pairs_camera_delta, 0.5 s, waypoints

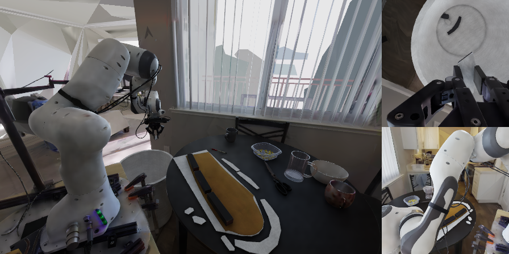R -262 75 1154, 0 92 39, -99 6 -15, 21. Camera 627, 0 -92 -39

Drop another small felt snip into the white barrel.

position x=-2 y=-1 z=-2 rotation rx=+0.0 ry=-0.1 rz=-0.1 grip=-21
